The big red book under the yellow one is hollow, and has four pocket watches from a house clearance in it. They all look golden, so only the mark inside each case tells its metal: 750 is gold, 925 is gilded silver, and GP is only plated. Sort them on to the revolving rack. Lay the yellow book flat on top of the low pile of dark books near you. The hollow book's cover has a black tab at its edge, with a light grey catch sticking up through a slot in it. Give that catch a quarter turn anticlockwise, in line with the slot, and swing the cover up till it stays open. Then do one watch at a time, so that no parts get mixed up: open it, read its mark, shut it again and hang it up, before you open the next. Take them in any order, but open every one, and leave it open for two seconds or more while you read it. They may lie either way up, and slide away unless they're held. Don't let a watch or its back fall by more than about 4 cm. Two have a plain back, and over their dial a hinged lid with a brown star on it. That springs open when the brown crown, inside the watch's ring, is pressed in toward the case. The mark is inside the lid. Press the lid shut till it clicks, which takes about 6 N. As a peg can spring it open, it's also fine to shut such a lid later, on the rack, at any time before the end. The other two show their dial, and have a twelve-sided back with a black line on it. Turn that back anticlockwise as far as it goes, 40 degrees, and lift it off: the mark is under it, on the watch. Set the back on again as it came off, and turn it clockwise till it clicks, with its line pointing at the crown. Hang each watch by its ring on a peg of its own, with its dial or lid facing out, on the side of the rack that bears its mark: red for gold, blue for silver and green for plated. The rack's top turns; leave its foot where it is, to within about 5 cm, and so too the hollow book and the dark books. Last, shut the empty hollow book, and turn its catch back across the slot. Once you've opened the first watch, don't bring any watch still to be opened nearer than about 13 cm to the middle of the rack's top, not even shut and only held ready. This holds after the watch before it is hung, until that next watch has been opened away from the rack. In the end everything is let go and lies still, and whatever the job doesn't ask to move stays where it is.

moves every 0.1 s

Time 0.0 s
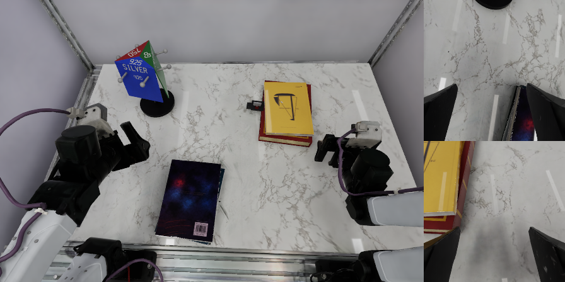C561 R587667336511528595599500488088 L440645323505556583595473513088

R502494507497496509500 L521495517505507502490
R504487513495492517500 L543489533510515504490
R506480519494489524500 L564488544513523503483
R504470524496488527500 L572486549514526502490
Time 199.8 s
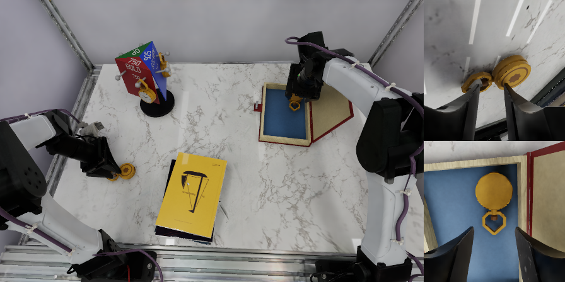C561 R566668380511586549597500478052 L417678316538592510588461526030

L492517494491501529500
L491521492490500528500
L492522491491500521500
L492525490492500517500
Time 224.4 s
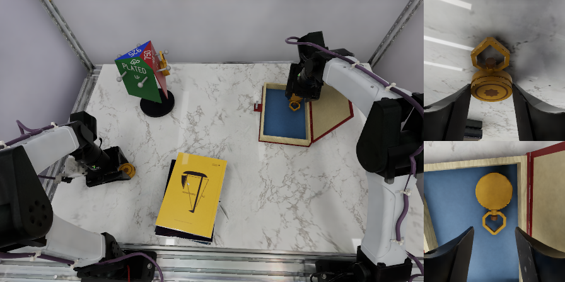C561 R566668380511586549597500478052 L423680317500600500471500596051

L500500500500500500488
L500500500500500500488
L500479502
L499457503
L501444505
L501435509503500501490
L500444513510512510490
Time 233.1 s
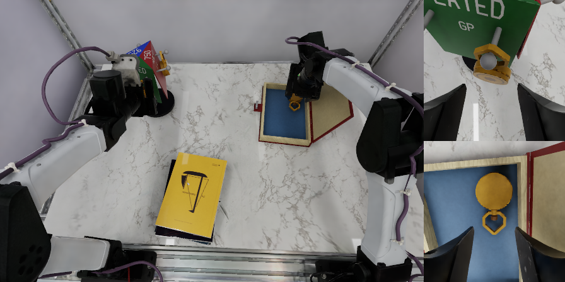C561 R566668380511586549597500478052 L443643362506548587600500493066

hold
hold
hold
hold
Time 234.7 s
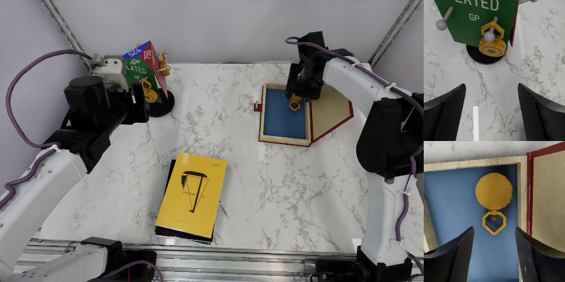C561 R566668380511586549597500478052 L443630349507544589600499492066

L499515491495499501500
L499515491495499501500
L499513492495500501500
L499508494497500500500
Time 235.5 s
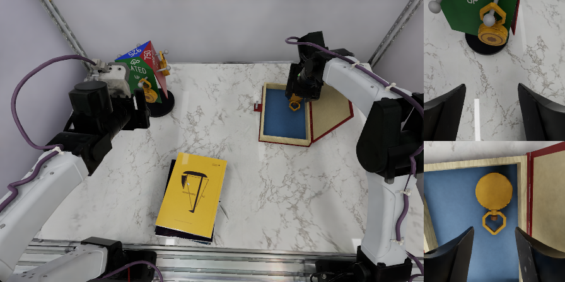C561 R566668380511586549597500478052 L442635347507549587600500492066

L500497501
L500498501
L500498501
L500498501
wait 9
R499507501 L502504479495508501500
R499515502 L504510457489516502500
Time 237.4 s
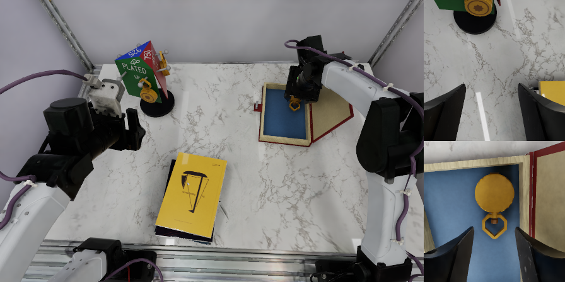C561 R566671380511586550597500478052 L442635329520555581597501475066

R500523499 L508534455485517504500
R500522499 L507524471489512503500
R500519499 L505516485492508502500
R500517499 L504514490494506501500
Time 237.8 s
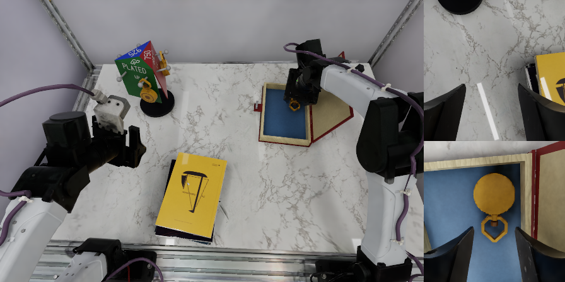C561 R566673380511586550597501478052 L443639322525561575594502467066

R500516499 L504512492494505501500
R500516499 L504512492495504501500
R500516498 L503510494495503500500
R500515497497500500500 L502508496496502500500
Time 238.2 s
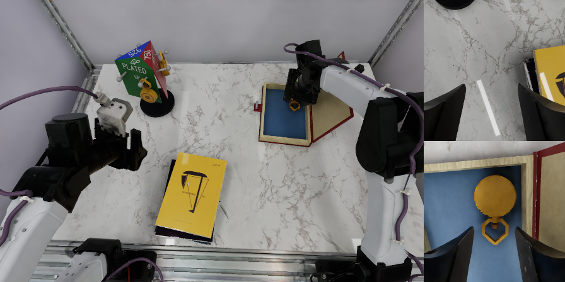C561 R566674381511586551597501478052 L444641320527564572593501464066

R500512497 L502504498
R500507498
hold
R499498500 L500498501
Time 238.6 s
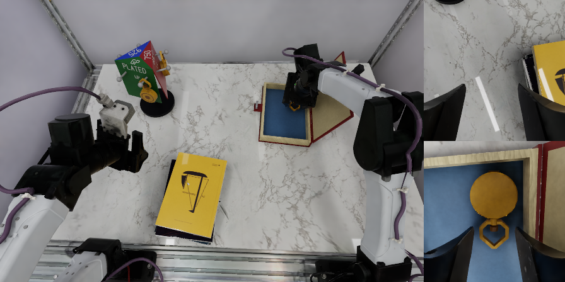C561 R566677380511587549597500478052 L444643320528565570593500463066

R499498500 L500498501
R499498500 L500497501
R500498500 L500498501
R500498500 L500498501
R500498500 L500498501
R499498500 L500498501
R499498500 L500498501
R500498500 L500498501
R500498500 L500498501
R500498500 L500498501
L500498501
R500498500 L500498501
R500498500
R500498500
R500498500
R501498500500500500472
R501498500500500500472
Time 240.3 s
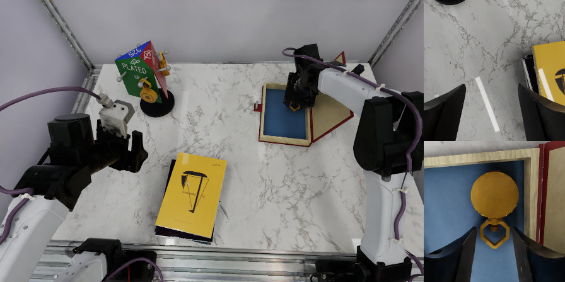C561 R566677380511587549598500478041 L444643319528565571593500463066

R500498500500500500479
R500498500500500500489
R500498500500500500488
R500498500500500500488
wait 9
R500487501 L524495501511512498505
R501476503502500500490 L548490500522525495505
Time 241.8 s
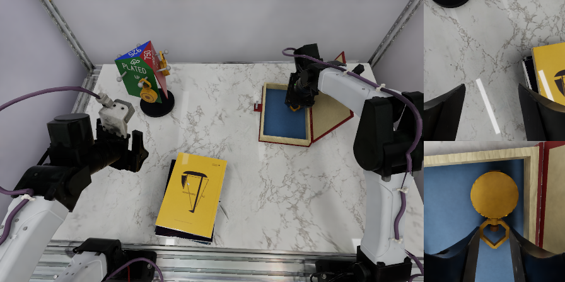C561 R566677379511587547598500478036 L446641320530562573592502460069

R500466502501500500490 L564488497529534494506
R500460502 L569490492530538493500
R499453502503500501490 L567490494529538494500
R499451501504501501490 L566491495529538494500
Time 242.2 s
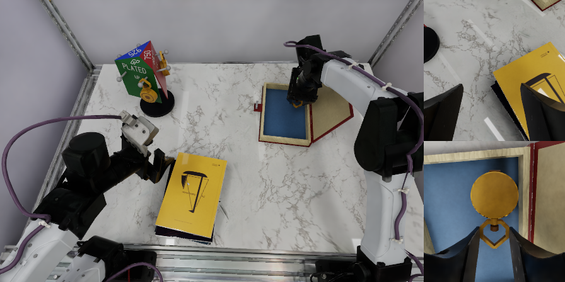C561 R566670378511588545598499478036 L466638317560538571573510433073

R494447494504501501490 L567489493531538494500
R490445486504501501490 L566487492532538494500
R481443476501501507490 L566484490534538494506
R473442470499501512490 L565479489536538493506
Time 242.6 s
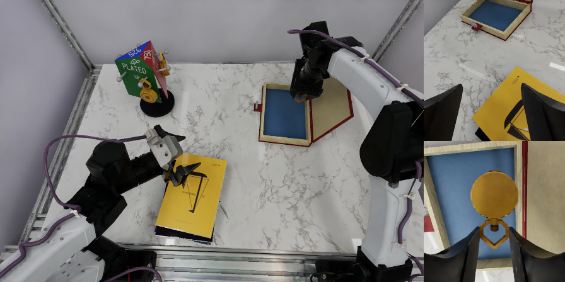C561 R565659375511589544597500477036 L484637315581520554550523417074

R467445462493506523490 L565473491538538491506
R466451454487510531490 L565468492539538490500
R463463443478513536490 L554480497528525493500
R460473434473514538490 L544485503519512496500
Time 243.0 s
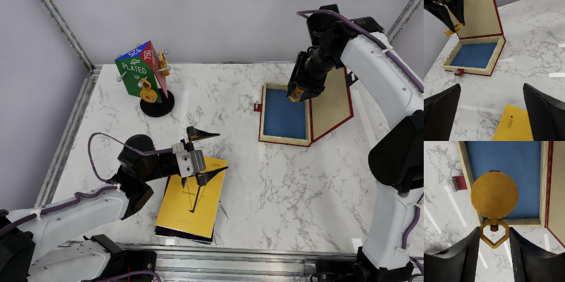C561 R554644361489594533592522468036 L505636314597504525520543412080

R457476434472514539490 L526485504513504497500
R455474438473514539490 L511490506508499498500
R449474442476512541490 L501496508505497499500
R444473448480511542490 L499499507503497500500
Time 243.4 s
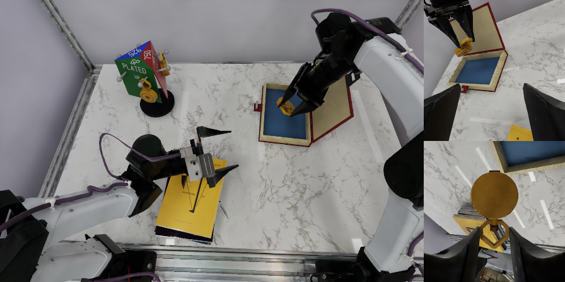C561 R543638343461591514575540448036 L510632313598499522519549415080

R443474447480511543490 L499502506
R443472449481511543490 L500504505
R443471449481511544490 L500504504
R443471447480511544490 L500502503
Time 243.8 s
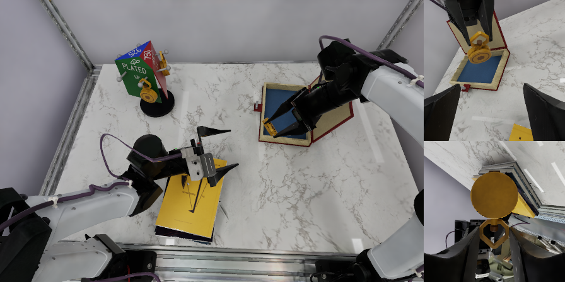C561 R530634325433574504550549429036 L510633314597500523520550416080

R448473453482511542490
R453473460484512540490
R466476480491509530490
R478478496496505522490
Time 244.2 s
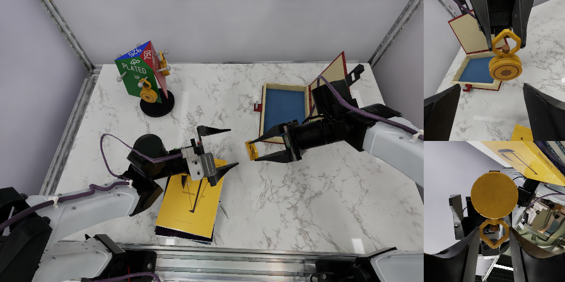C561 R519630311415553503526547416036 L510633315597500524521551416080

R487480508500502515490
R492489507501499510490
R495496501500498507490
R496499499500497505490
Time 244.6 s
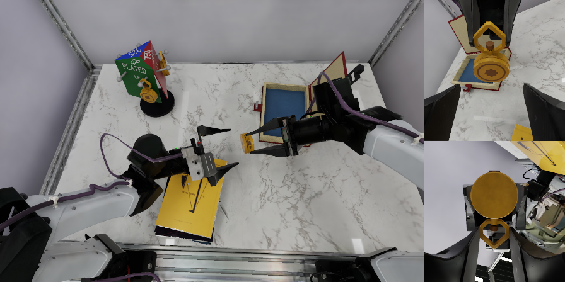C561 R517626313411546506520550415036 L510633315597499524521551416080

R497501499500498504490
R498503499
R499505500
R500504500
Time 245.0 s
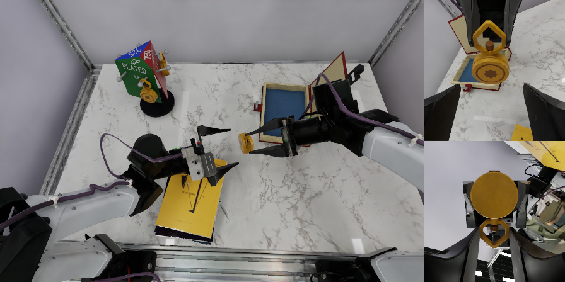C561 R516626313410543505520550416036 L510633315597499524521551416080

R500503501
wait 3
L503501501499500501500
L506502503498500502500
L509500504
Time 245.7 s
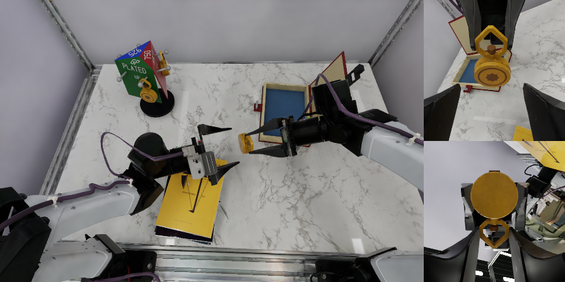C561 R516626313410543505520550416036 L511632315597500523520551416080

L511502503
L508505502
L507506502498499501500
L507504502
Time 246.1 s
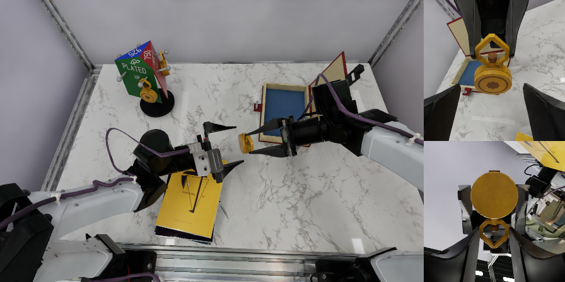C561 R516626313410543505520550416036 L513632316597501523520550416080

L508503502
L508501502
L507501502
L506502502
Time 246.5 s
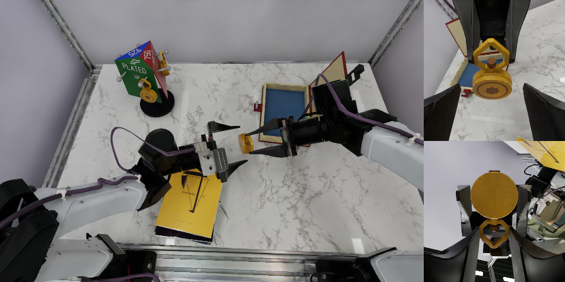C561 R516626313410543504520550416036 L515632316597501523520550416080

L505502501
L503502501
hold
hold
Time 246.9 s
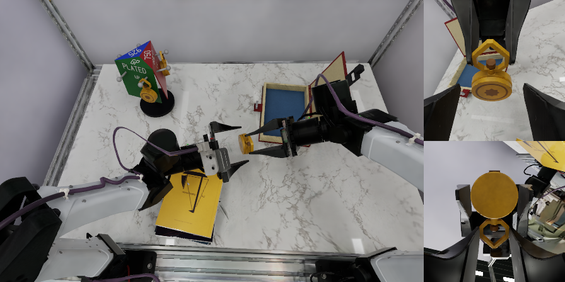C561 R516626313410543504520550416036 L516632316597501523520549415080

hold
L501500500501500499460
L501500500501500499460
L501498500501500499469
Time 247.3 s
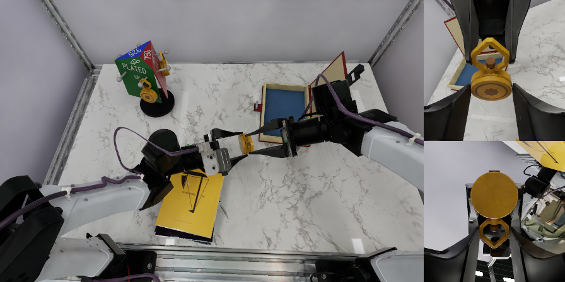C561 R516626313410544504520550416036 L516633316597502524520549415051

L500498500501500499487
L500497500501500499487
L500498499501500499487
L500498500
L500498499
L500498500
L500498499
L500498500
L500498500
L499498500
L500498500
L500498500
L500498499
L499498500
L499498500
L499498500
L500498500
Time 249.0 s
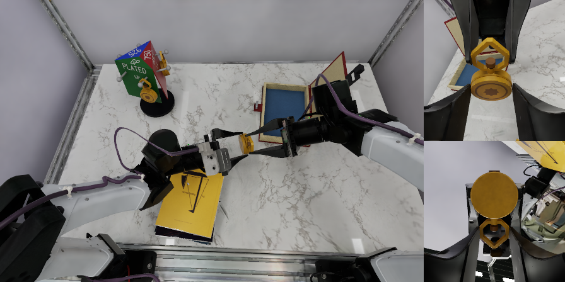C561 R516627313410544505520550416036 L516633316597501524520550415051

L500498500
L500498500
L500498500
L500498500
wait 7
R500500500500500500522
R500500500500500500522
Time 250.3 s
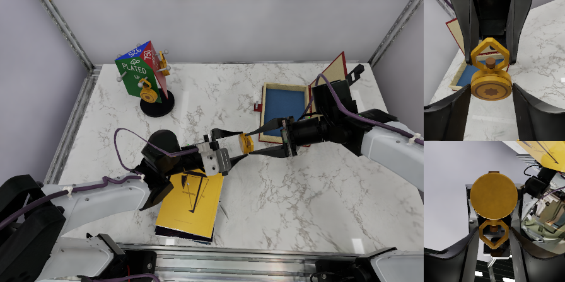C561 R516626313410544505520550416046 L517631316597499524521551417051

R500500500500500500519
L499508499496501503490
R513498504 L499512499495501504490
R526495508 L499513499495500504490
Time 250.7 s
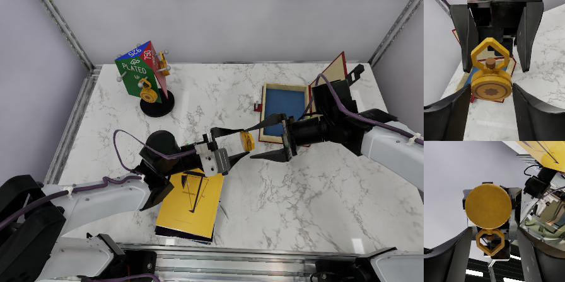C561 R517626314410544505520550416057 L517630316597496524522552418051

R533498512505500497500 L499512499495500504490
R533504511508501495500 L499510500496500504490
R518514503520501491500 L474513498491497512490
R505523501530503487500 L450514497487495519490
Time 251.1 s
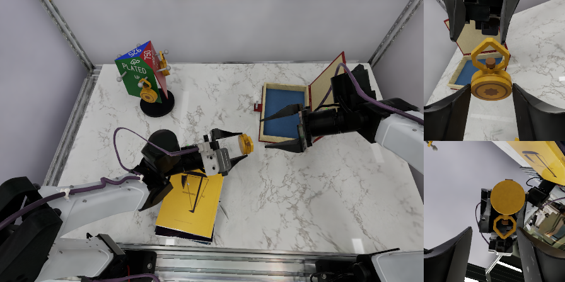C561 R525626320412546512518555419057 L516633316597502524520549415051

R499513502537507486500 L430512498484491525490
R498497506542511488500 L425517496482491528490
R503469515548514491500 L427532494477491533490
R509453520551515493500 L426543492473490535490
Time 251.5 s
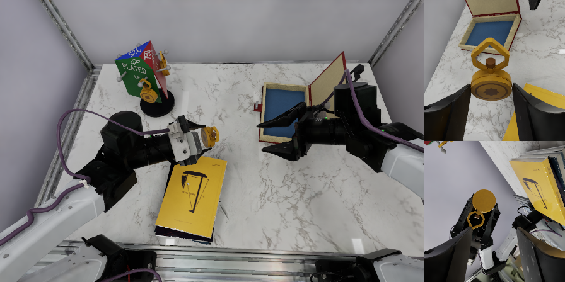C561 R524625319421548538521580444057 L491630320588527539525544413051

R520445524550516494500 L422548488471490536490
R529444526549517493500 L420548483470491536490
R538455530546516490500 L419543481471491535490
R544466533544516487500 L419540480471492534490
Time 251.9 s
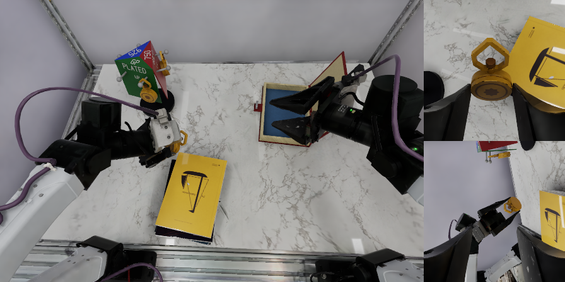C561 R529609324427529562519595477057 L471638320571558541526532409051

R551481538542518482500 L419537478471492534490
R553491539540519478500 L419533477471493533490
R555497538538519474500 L420528478472493532490
R558497539538519472500 L420525478473494531490
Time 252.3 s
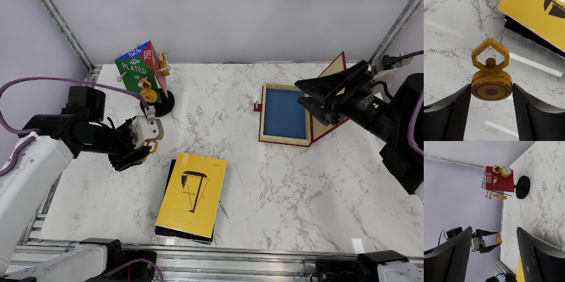C561 R546604336446513583536593509057 L444647318540587529533516407051

R562499537537520470500 L420522480473493531490
R565504534535521469500 L420520481474493530490
R568507527532523467500 L428524490478491528490
R571505522531525466500 L436529498481490525490
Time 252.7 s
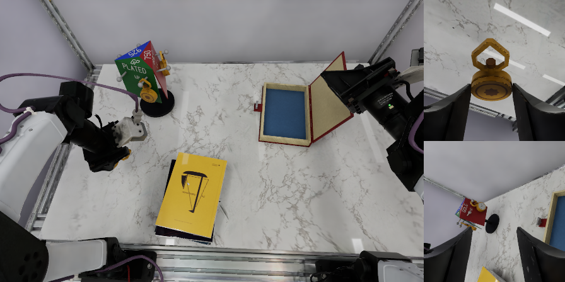C561 R565607346465500593561576523057 L422654315512599512541506409051

R571502516530525465492 L457543495486496518490
R571502513529525464492 L472553493490501511490
R567503511528524466491 L485559491494503506490
R562503509527522467500 L492563489494503502490
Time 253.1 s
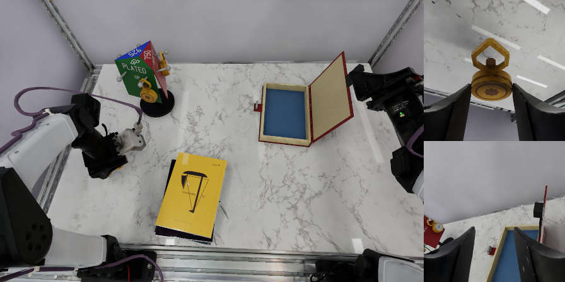C561 R585610351484487598585549521048 L414667313501600503543502410051

R542499504521516476500 L495550498497503501490
R524492499516510483500 L495536505
R509485494512506489500 L495522504
R505487493509504493500 L497516499497502500490
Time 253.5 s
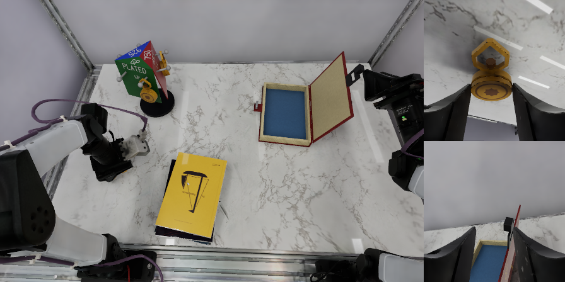C561 R592610353489477597592534518047 L413676316500600505543505410051

R505495494505504495500 L498514492495502500490
R505499495503504496500 L499514488493502500490
R504501496502503497500 L499512488494502500490
R503500497 L499511487493502500490
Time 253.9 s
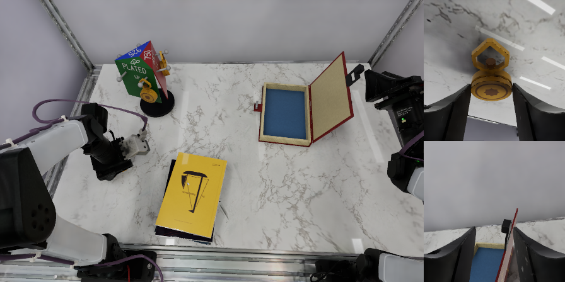C561 R593610352490474596594530517047 L413677317499600506543505410051

R502499498 L500511487493502499490
R500498498 L500511486493502499490
L500510487494502499490
L500507489495501499490
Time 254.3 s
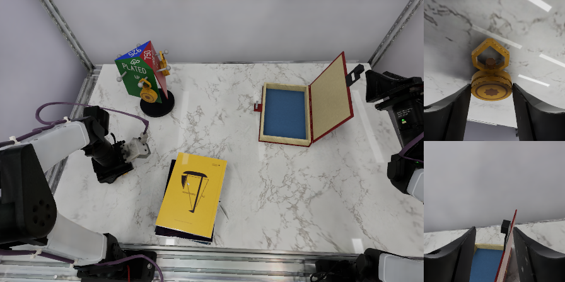C561 R593609352491473596594529517047 L413679315500600502541502409051

L500503494
R500502501 L500502495
R500502501 L500502496
R500502501 L500502497
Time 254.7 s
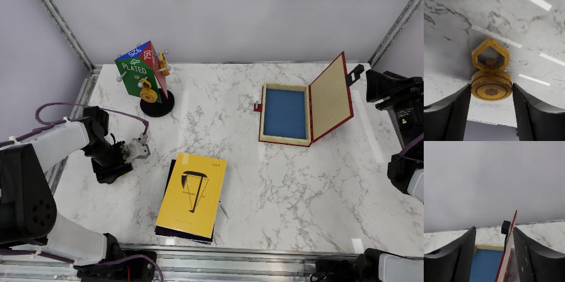C561 R593609352491473596594529517047 L412679315499600502541502409051

R500502501 L501502497
R500502501 L501502498
R500502501 L501502498
R499502501 L501502498
R499502501 L501502498
R499502501 L501502498
R500502501 L501502498
R500502501 L501502498
R500502501 L501502498
R500502501 L501502498
R500502501 L501502498
L501502498
L501502498
L501502498499500500517
L501502498499500500517
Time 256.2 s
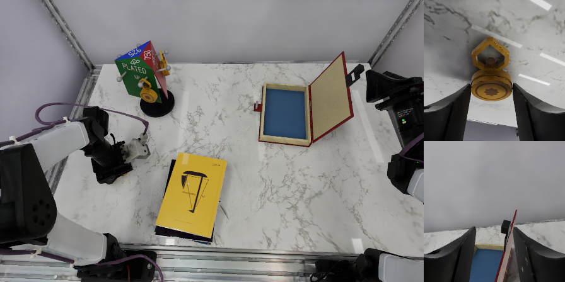C561 R593609352491473596594529517047 L412679314500600501541501409059

L500481499499499500515
L500457502
L499446505502495501500
L498441510505491501500
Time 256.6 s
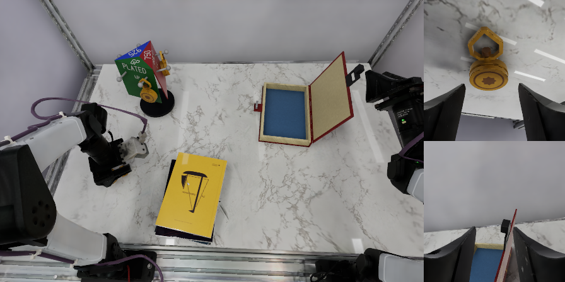C561 R593609352491474596594529517047 L413675313500600496541496409067

L498457508505478501500
L499474505503465501500
L500483504503456501505
L500486507503452501505
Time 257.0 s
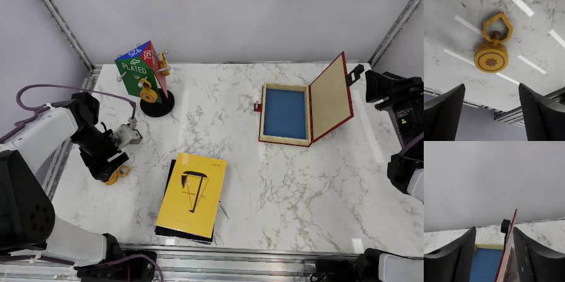C561 R593609352491474596594529517047 L412667313500600498564498423070

L500486509504450501506
L499486510504450501500
L500486511504449501500
L500486512504449501500
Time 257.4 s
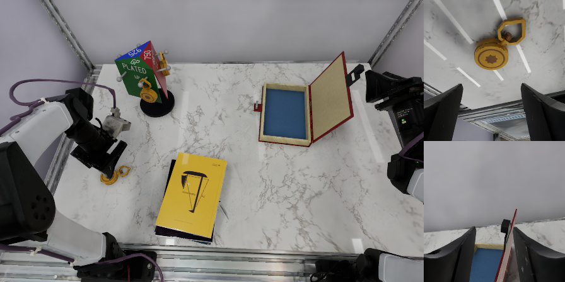C561 R593609352491474596594529517047 L411666313500600497591498458074

L501487512504449501505
L501488512504449502505
L501489512505449502506
L500490513505449502500
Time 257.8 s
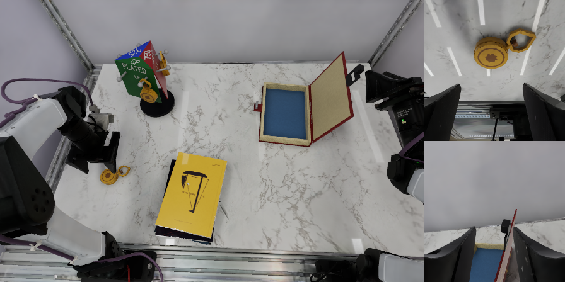C561 R593609352491474596594529517047 L411666313501600497600499497079

L499495514505455502500
L497500516506461502500
L498511515505474502500
L500520512504484502500
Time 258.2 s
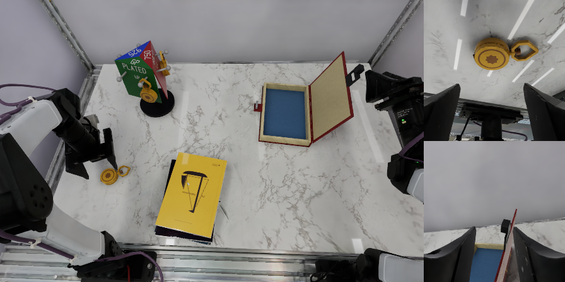C561 R593609352491474596594529517047 L411668313501600496594501535081

L500518511504491502500
L500512509504494501500
L499502512506496502500
L498497513507497502500
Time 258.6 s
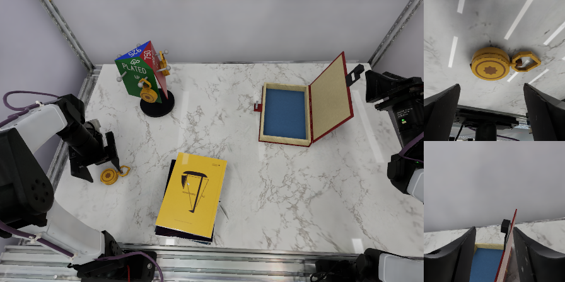C561 R593609352491474596594529517047 L411672313501600495592501538081

L499497511506497502500
L499496510505497502500
L499496509505498502500
L500496507504499501500
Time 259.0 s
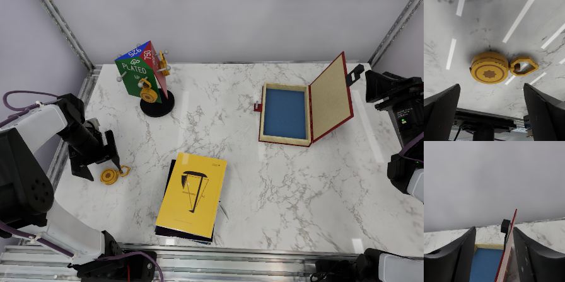C561 R593609352491474596594529517047 L411673314501600497592501540081

L500495505503500501500
L500495503
L501496502
L501497502
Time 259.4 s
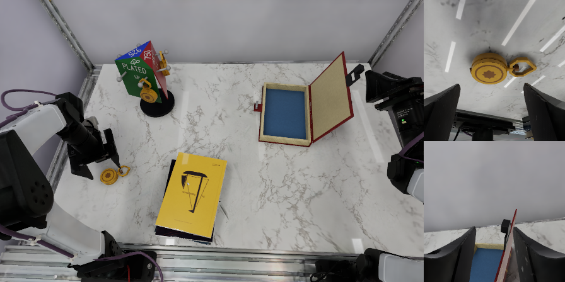C561 R593609352491474596594529517047 L411672315500600499591501541081

hold
hold
hold
hold
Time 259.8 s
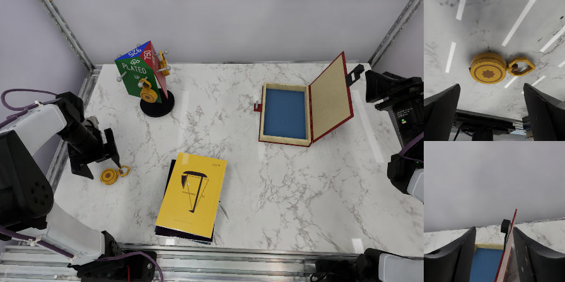C561 R593609352491474596594529517047 L411672315500600500591500541081

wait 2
L499507500501498500500
L499513501501497500500
L499514501501497500500
L500517498500497500500
L501518496500497500500
